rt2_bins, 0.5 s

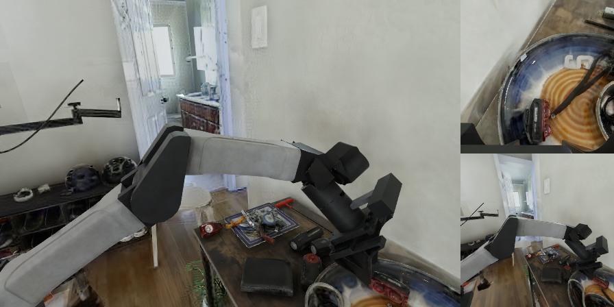R 594 -144 63, 37 -63 -69, -90 -43 -9, 54. Camera 218 -370 438, 40 86 -33, 90 -44 -6

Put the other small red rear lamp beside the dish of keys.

0 134 121 117 127 126 128 70
